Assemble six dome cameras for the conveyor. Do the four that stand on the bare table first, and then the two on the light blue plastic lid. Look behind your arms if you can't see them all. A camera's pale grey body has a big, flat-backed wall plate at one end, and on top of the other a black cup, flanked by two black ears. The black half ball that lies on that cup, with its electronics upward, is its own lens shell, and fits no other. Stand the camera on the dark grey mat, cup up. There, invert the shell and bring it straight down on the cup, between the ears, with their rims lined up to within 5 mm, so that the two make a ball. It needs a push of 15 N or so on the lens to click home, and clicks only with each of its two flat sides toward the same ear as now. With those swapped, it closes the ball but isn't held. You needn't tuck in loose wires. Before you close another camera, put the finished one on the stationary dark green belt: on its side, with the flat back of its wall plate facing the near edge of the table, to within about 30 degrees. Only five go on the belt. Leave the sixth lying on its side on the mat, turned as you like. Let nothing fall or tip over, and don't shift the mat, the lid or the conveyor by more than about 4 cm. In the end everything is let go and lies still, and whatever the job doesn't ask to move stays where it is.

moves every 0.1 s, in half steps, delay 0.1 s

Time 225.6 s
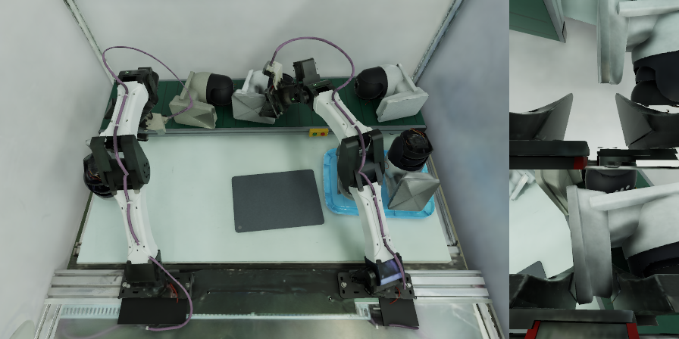C559 R506704430416547527538516591042 L387694402434575498520516403075

R483420528540486514490
R483418528540486514490
R483418528540488514490
R484420526537488515490
R486428525533490514490
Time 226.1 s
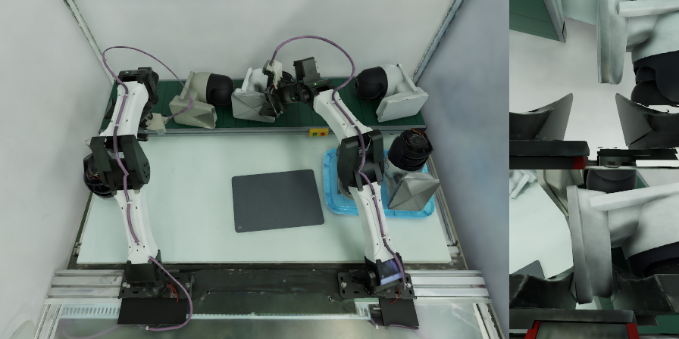C559 R506703431415545526535513593042 L387694402434575498520516403075

R487434523530494513490
R489444522526496510490
R492460519521500506490
R497470511513502504490
R498476508510502503490
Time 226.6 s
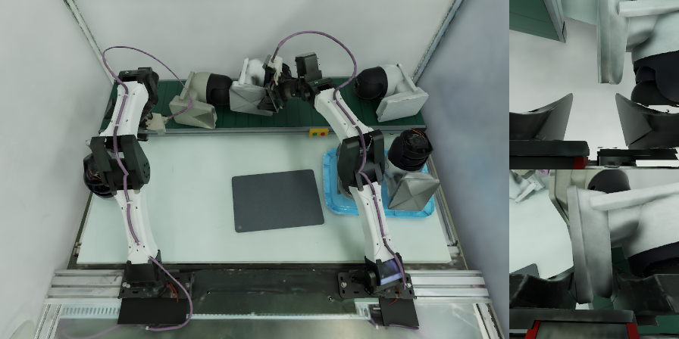C559 R505697433411538527531505595042 L387694402434575498520516403075

R499482504
R501488498
R503492497
R504494495
R502494494
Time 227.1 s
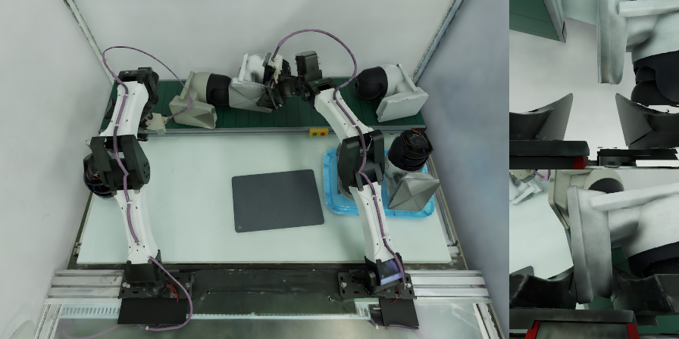C559 R504696435411536528531501595042 L387694402434575498520516403075

R501494496
R501496498
hold
R502504501
R502506501
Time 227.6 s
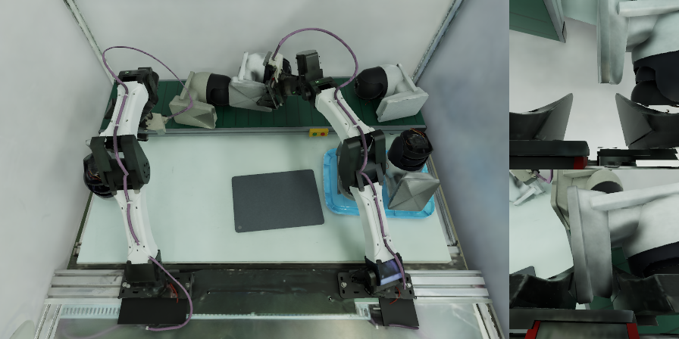C559 R504694434411536528531501595042 L387694402434575498520516403075

R502508501
R502508501
R500522500493504494490 L496508486498494499493
R499538502490506491490 L492516472496488499493
R501552502486508490490 L484528462493482496484
R501562504485508487490 L476538453491478495489
R498568506486506490490 L466548454487478494492
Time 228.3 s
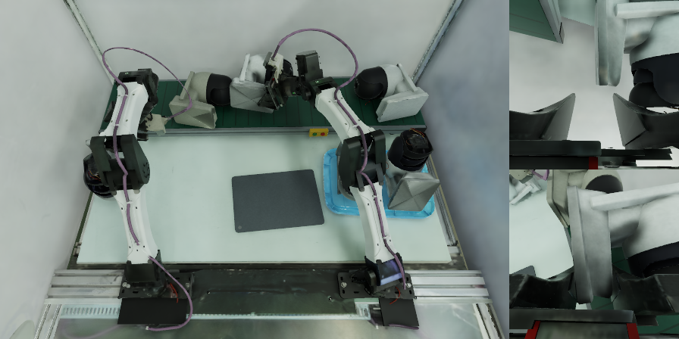C559 R505696434413538530534502594042 L386695401434575496524516404063

R496576505488504490490 L458560458481478494500
R493582504490502493490 L456566466477480493500
R491590503491500495490 L457574468475482493500
R489590503491500495490 L471552477483486493500
R489580501491500495490 L487524481491492495500
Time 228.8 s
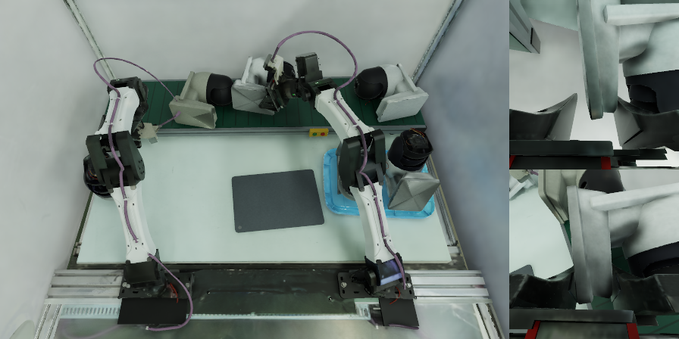C559 R507699435415542531536504593042 L378706396438576482535506407059

R488562505495500496490 L497502489497496497500
R486552506 L503496490
R486552504 L503496490
R487554502494498498490 L503496490
R487556500492498498490 L502496492
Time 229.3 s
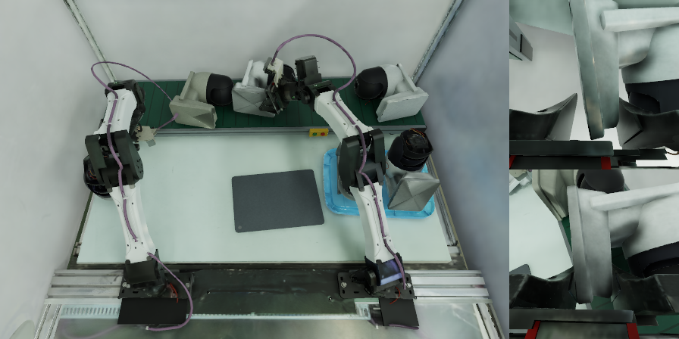C559 R506701435415542532537504593042 L376708395440577479537504407059

R490552499492498498490 L500496492
R496542499492498498528 L502496494498498501460
R501520498496500499528 L499496498499498502460
R506506500496502499527 L500496500500500500460
R509516490489502497500 L501500498498500499461
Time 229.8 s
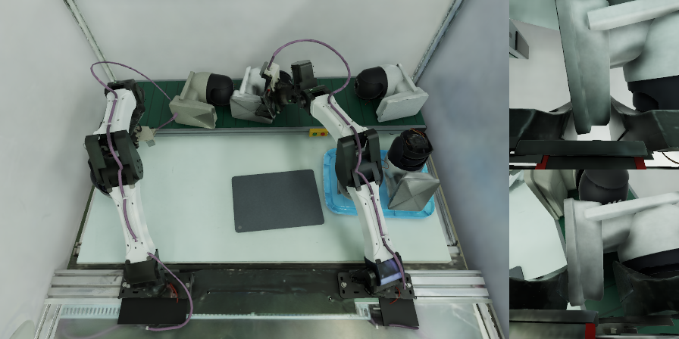C559 R504706437414540532535501594067 L376707394440577478538503408039

R511524484485502495500 L501500498498500499461
R511524484485502495500 L501500498498500499461
R511522484485502495500
R536496469485502495500 L512462472500502500490
R563468456489502497500 L527424445501504502490
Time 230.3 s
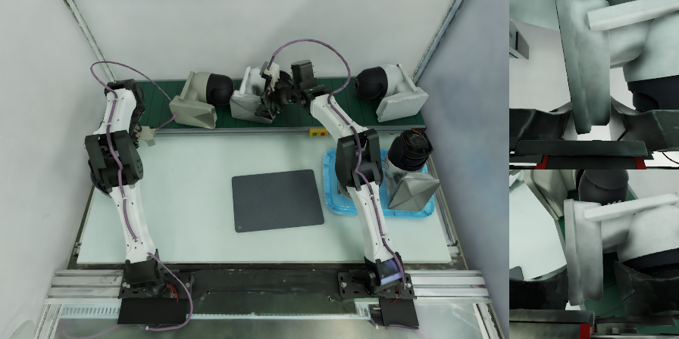C559 R504706436414541531535502594068 L377707394440577478539504408039

R574446449492500498500 L550414438503512503490
R578412455 L570404440505520504490
R570392462509498505500 L582400458509530505490
R543420467507496504500 L562424475507524506490
R531444453508496500517 L560448480505526506490
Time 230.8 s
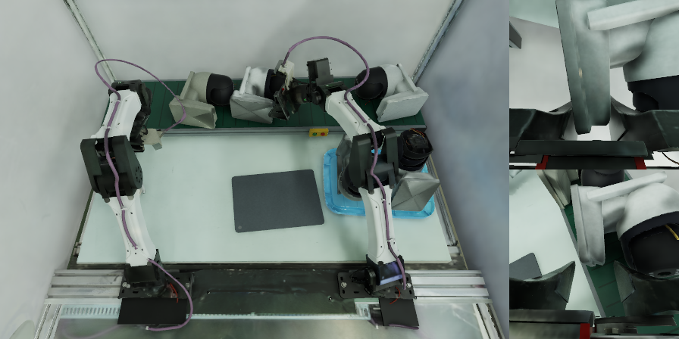C559 R517699430416545532538506592068 L387698385441579484533505406039

R527462443509498497517 L561462483503528505490
R529464431511500493513 L575466479500532506490
R525450453516502494500 L565460486505530506490
R525432464529504494500 L568454489509532505490
R528436462533508493500 L565456486509530505490
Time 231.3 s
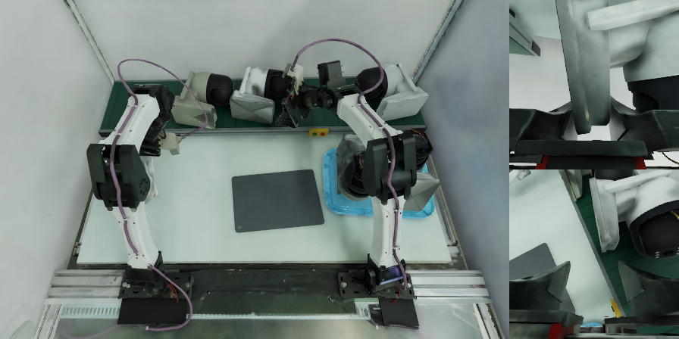C559 R522694419417547532538504592085 L402695383440580493518505402039

R536448450532510491500 L574458483507534506490
R527454464528508492500 L561462485505530506490
R526448468531508495500 L565464484505530506490
R525450466533508495500 L564464482507530506490
R530458450531510495500 L573464480507534506490
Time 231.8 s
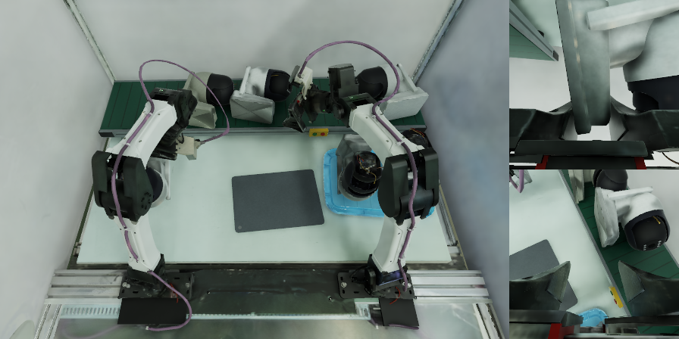C559 R527685410420545541541490591085 L416692382442581505502508400039

R524458463526508495500 L560466482507528506490
R514460488523506499500 L561464483508528507490
R505476504517504499500 L560466480508526507490
R502500507509502498500 L571466478508530509490
R503510503 L556468479506528508490
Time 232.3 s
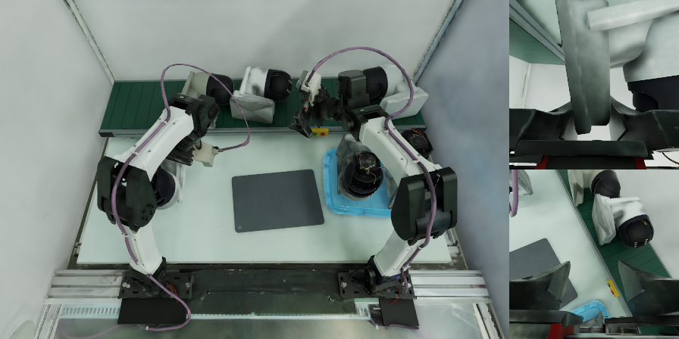C559 R530679404422540548544480588085 L431690380445581517486511402039

R501506502 L557466477506528508490
R501506502 L553464476506526508490
R501504502 L564464473507530511490
L553464476508526509490
R499496502 L558462480510528509490
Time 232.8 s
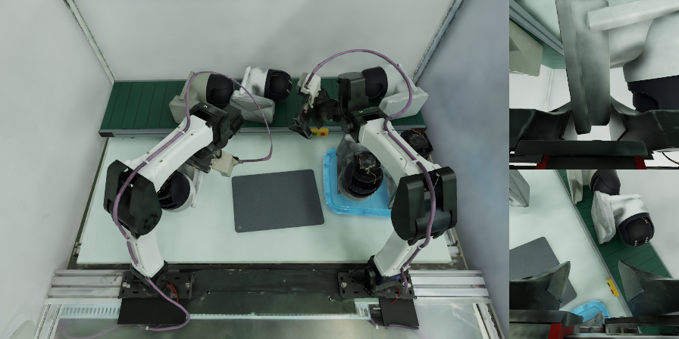C559 R530680404423541549544479587085 L447688377449581527469512406039

R498496499 L555458483512526508490
L568454483512530508490
R499498498 L556454488512526508490
R499498498 L560460489512528510490
R499496498 L559468491511528512490
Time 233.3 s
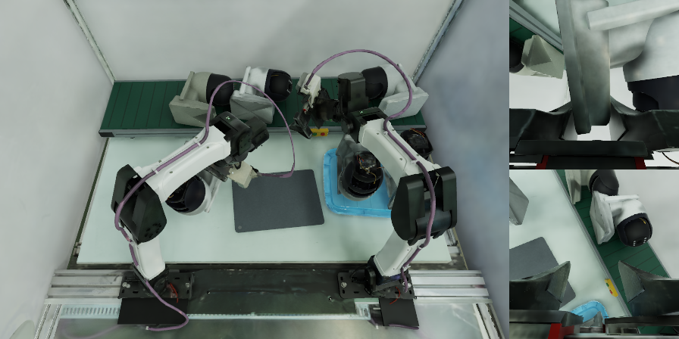C559 R530680405423540549544478587085 L461686373455581537454515412039

R499498498 L570472490511532514490
R499496498 L560476495511528514490
R499498498 L563484498510530516490
L563488498509530517490
L576488498509536517490
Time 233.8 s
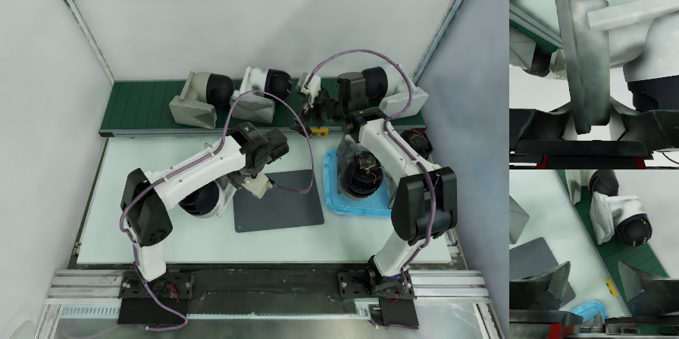C559 R530680405423540549544478587085 L474685369462581544442516420039

L565486499509532517490
L567490499509534517490
L566494501509534517490
L580500499509538517490
L569498500510534516490
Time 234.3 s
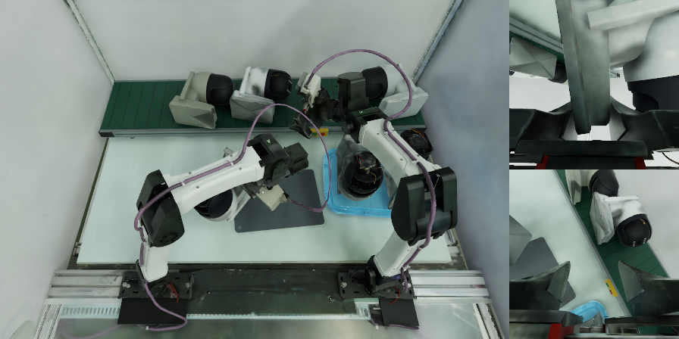C559 R530680404423540549544478587085 L488688366466581548430512430039

L573500501510536516490
L573502501510536516490
L577502502507538517490
L571502500510534516490
L560504503511530514490
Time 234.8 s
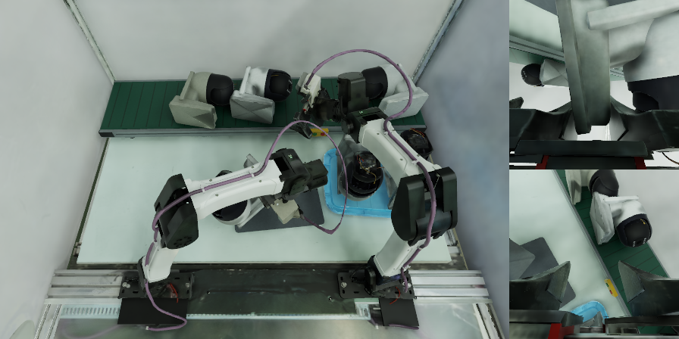C559 R530680404423540549544478587085 L501693363471581551419508442039

L544504505511526512490
L537502509511524512490
L533500510512522510490
L531500509511520512490
L527500508511518512490
